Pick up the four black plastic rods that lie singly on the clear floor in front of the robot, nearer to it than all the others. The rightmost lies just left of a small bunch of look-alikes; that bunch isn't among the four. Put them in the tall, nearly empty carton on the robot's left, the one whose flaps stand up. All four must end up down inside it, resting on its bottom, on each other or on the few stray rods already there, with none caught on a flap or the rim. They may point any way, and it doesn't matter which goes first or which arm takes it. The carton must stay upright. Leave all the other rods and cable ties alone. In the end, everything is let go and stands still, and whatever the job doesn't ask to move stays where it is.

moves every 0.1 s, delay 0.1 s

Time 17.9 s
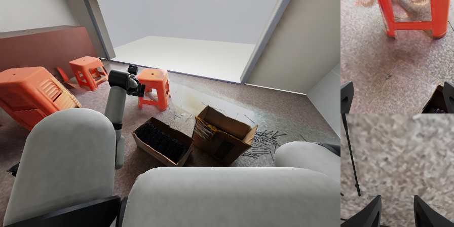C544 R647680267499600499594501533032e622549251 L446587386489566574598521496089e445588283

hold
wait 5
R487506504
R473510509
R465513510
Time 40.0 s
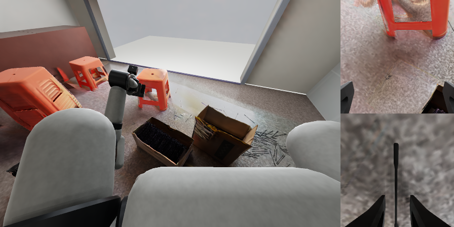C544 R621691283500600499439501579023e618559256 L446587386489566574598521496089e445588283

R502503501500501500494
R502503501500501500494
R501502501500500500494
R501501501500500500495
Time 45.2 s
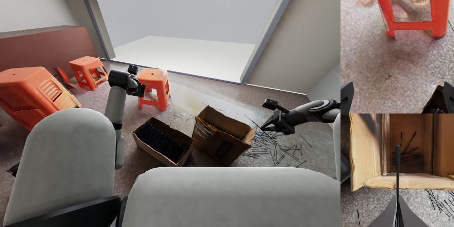C544 R604601329463590524564506577002e614504245 L446587386489566574598521496089e445588283

R495492511503504500500
R498496506
R500498505
R501498504
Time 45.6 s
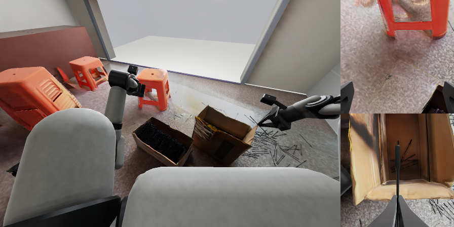C544 R602598332464589527568505573002e614504245 L446587386489566574598521496089e445588283

R501498504
R501498504
R501499504
R500499503
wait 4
R492506509
R484510517
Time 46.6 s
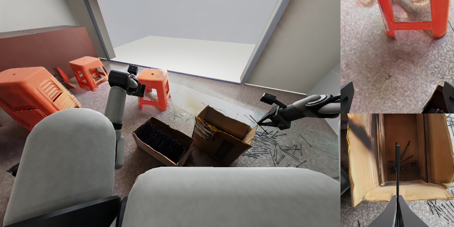C544 R602598333464589528568504573002e615505246 L446587386489566574598521496089e445588283

R477518520498500501500
R477525518497500501500
R478527518497500501500
R482530516497500501500
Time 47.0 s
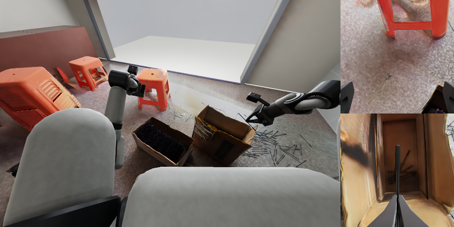C544 R593603341464589527568505573002e617513253 L446587386489566574598521496089e445588283

R485534514497500501500
R487536511496500500500
R490538507495500499500
R492538506495500499500
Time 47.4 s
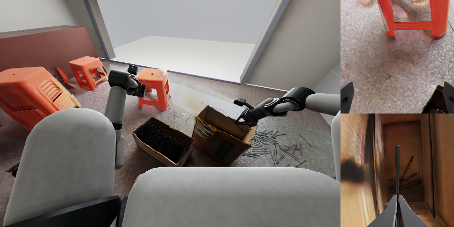C544 R587615347464590524567508573002e619525262 L446587386489566574598521496089e445588283

R494539504495500499500
R494540501494499499500
R495540500493499498500
R495540498493499498500
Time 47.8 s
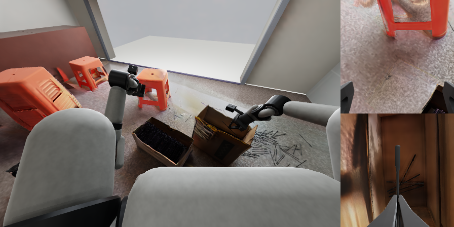C544 R585629349467593518567510573002e617537269 L446587386489566574598521496089e445588283

R494540497492498498500
R495541495492497498500
R496540495492498497500
R496541493492498497500
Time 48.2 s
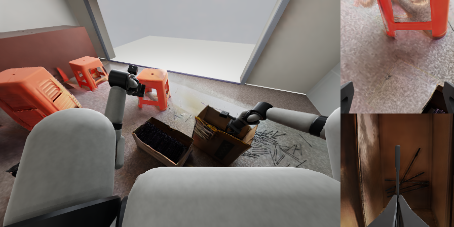C544 R585643350471595510566513574002e613548275 L446587386489566574598521496089e445588283

R496541493492497497500
R496542490492497497500
R496542491493498498500
R496542491494498498500
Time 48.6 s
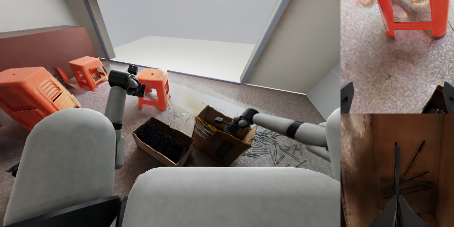C544 R585658350476597501565515575002e607558280 L446587386489566574598521496089e445588283

R496542492495498499500
R494540494496498500500
R495541494497498500500
R496525495
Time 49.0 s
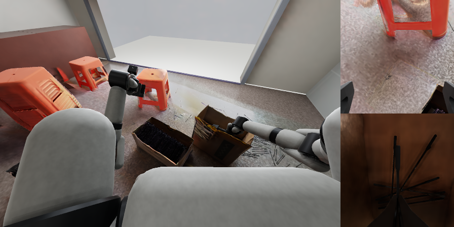C544 R585673348479598496563517576002e600566284 L446587386489566574598521496089e445588283

R495518494
R497517497
R499515498
R498512494
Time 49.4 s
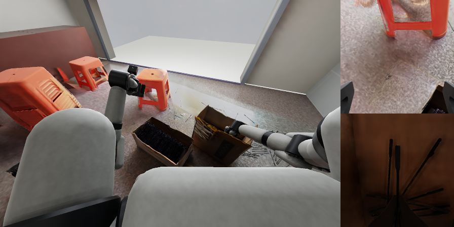C544 R584680348480598496563517576002e596571286 L446587386489566574598521496089e445588283

R498508494498500501515
R500504496498500500515
R500503497498500500509
R500503497
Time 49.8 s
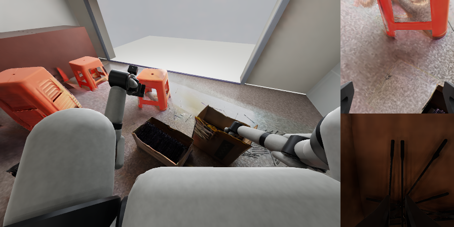C544 R584682347479598495563518576015e595573286 L446587386489566574598521496089e445588283

R500503497
R500502497
R501496497
R501490498
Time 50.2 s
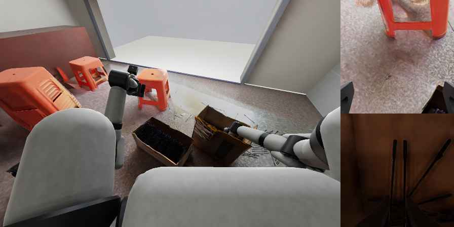C544 R583682347479598494563518576015e595572286 L446587386489566574598521496089e445588283

R501476500
R502467500
R504453503502501499500
R507445504
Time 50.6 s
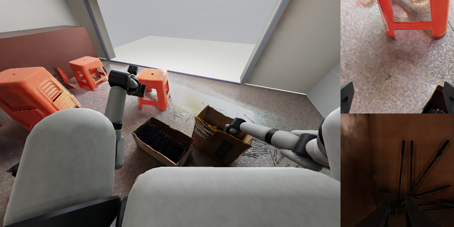C544 R582672347478597493563520575015e600566284 L446587386489566574598521496089e445588283

R509442503502501498500
R509442503502502498500
R507443502503502498500
R507443501503502498500
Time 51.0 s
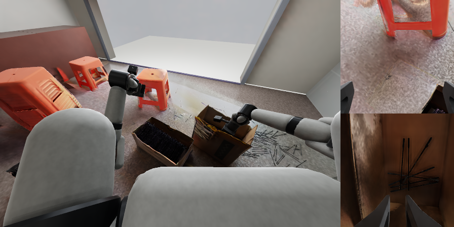C544 R583648349478598497564517575015e609552281 L446587386489566574598521496089e445588283

R508443499504502498517
R510443498505502498517
R513444493505503498509
R517444490505504498500
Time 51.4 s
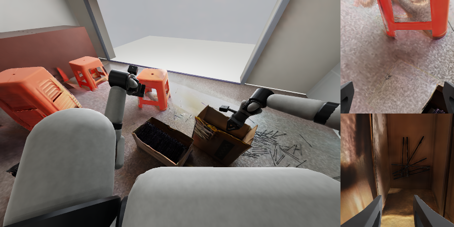C544 R584626348479598502566513574031e614537275 L446587386489566574598521496089e445588283

R524450481505503498500
R530457472504503498500
R531474468501503497500
R528487468499502497500
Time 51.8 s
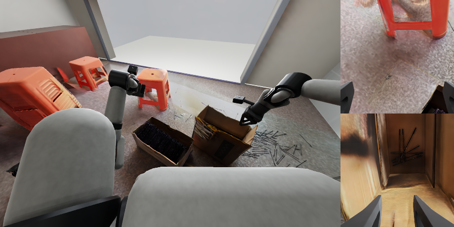C544 R593606340481598509569507572031e617521263 L446587386489566574598521496089e445588283

R522495467
R512498476
R515501476498501500500
R514504471497500500500
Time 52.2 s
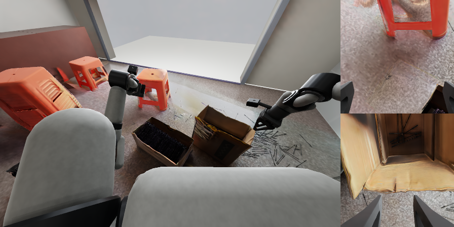C544 R601604331483598509570506571031e617511252 L446587386489566574598521496089e445588283

R519507463496501499500
R514505476
R511509476
R510514472499498500500
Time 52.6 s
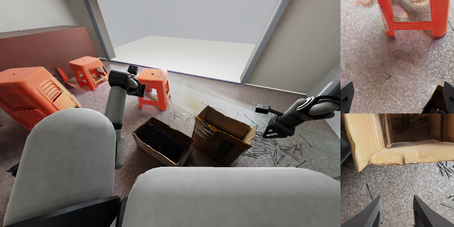C544 R607605321483598506570507571031e615506246 L446587386489566574598521496089e445588283

R515519464
R513512477
R508514479500500499500
R507520476501499499500
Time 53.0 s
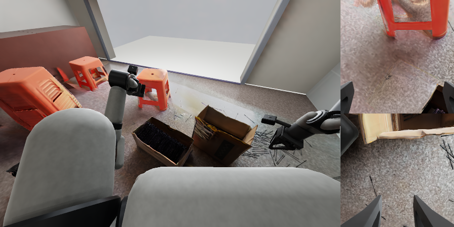C544 R611610311483598505569508572031e613503242 L446587386489566574598521496089e445588283

R508527467499499499500
R506518477
R506518481501499498500
R506523478502498498500
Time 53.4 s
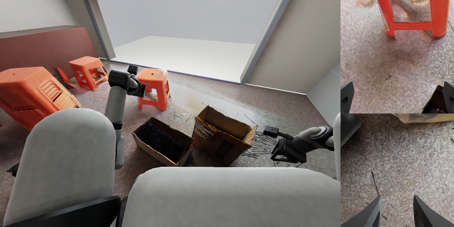C544 R612618302483598505567508574031e613503241 L446587386489566574598521496089e445588283

R506530470500499498500
R506520479
R505520482500499499500
R504525480501498498500
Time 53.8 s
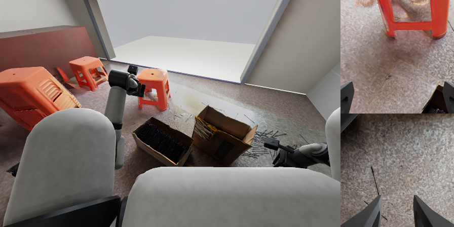C544 R613626294485599506565505576031e613505242 L446587386489566574598521496089e445588283

R504532470500498498500
R498523480
R501521483499498499500
R502525481500497497500
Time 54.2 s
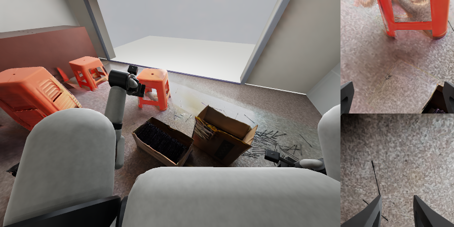C544 R615635286487599507563503577031e614508244 L446587386489566574598521496089e445588283

R500532472499497497500
R497523479
R500522483498497499500
R502526482499496497500
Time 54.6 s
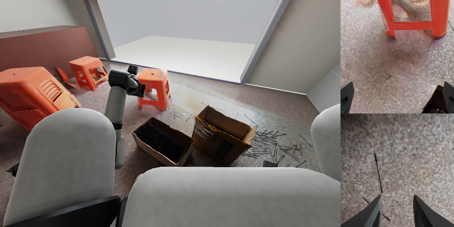C544 R615644279490599505560502580031e616514247 L446587386489566574598521496089e445588283

R501532474498496497500
R497523479498498499500
R499522482498498499500
R501527482499497497500
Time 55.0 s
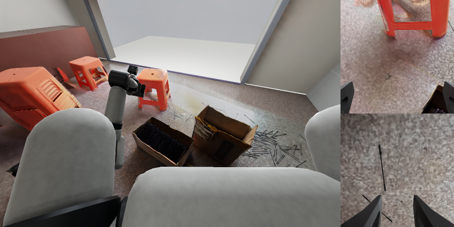C544 R616654272493600503557501582031e618521250 L446587386489566574598521496089e445588283

R501533476498496497500
R497524482498497499500
R498523485498498499500
R500526489499498498500
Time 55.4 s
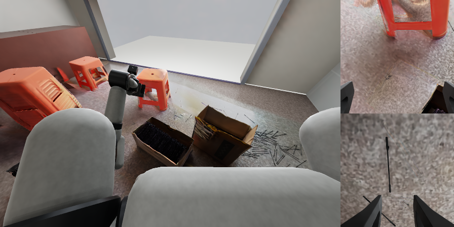C544 R617663265496600501553501585031e619529252 L446587386489566574598521496089e445588283

R499527487
R499523491499499499500
R501518495
R500511497
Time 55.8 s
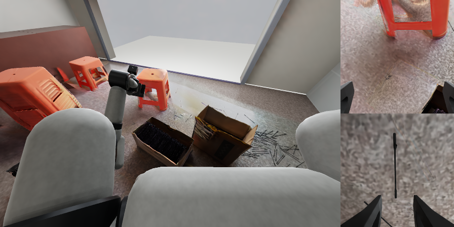C544 R617672261498600499552502585031e620537253 L446587386489566574598521496089e445588283

R499509498
R501509500500499499500
R501510500
R500510499
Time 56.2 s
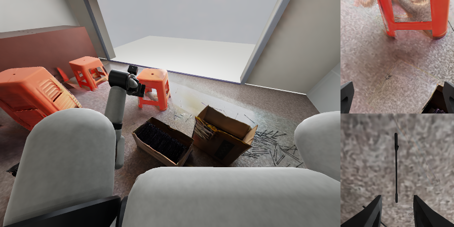C544 R617676261498600499551502586031e620541254 L446587386489566574598521496089e445588283

R501509498
R501509499
R500508500
R500505500
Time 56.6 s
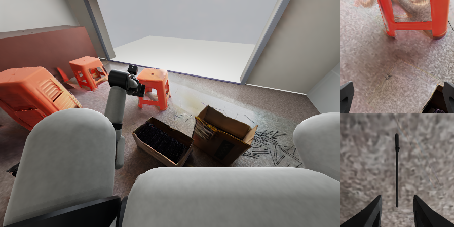C544 R617679260498600499551502586031e619544254 L446587386489566574598521496089e445588283

R500503500
hold
hold
hold
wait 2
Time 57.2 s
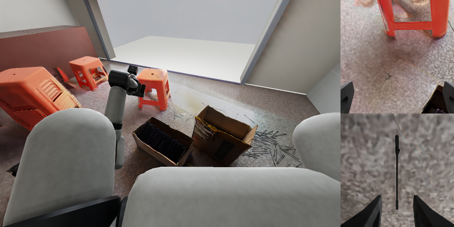C544 R617679260498600499551502586031e619545254 L446587386489566574598521496089e445588283

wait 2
R502515498500500499495
R503530497500500499495
R499530495500500501494
R493523496
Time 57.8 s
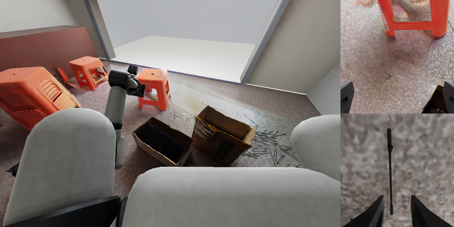C544 R619686260501600500551500586026e619551254 L446587386489566574598521496089e445588283

R496513498
R498509500
R498506499500500500495
R498504499500500500495
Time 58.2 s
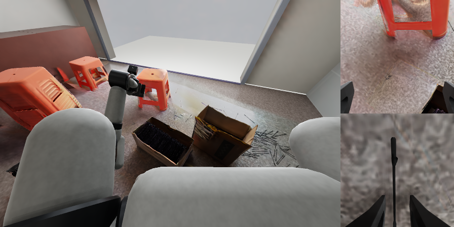C544 R618691260500600500551500586023e617556254 L446587386489566574598521496089e445588283

R497503499499500501494
R500503500500500500494
R500502500500500500494
R499501498499500501495
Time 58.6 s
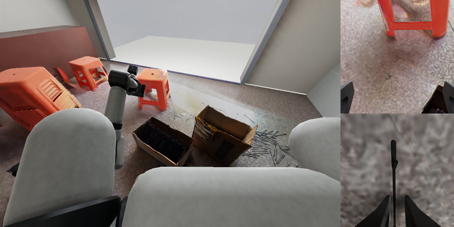C544 R618692260500600500551500586013e617557254 L446587386489566574598521496089e445588283

R499501499499500500495
R499501499500500500495
R499501500500500501495
hold
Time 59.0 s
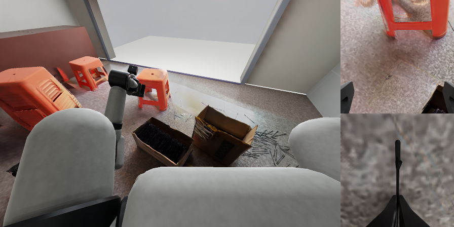C544 R618692260500600500551500586002e617557254 L446587386489566574598521496089e445588283

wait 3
R500496499500500500507
R500492499
R500478502
R502466505
R506463509501501500500
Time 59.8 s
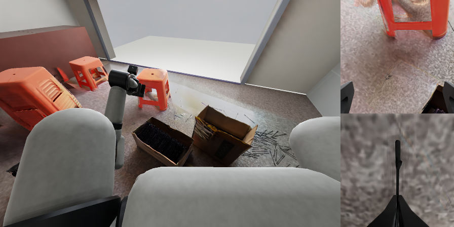C544 R616687260498600500550501586002e618553254 L446587386489566574598521496089e445588283

R509467511501502500500
R505481505
R501493501
R499499498
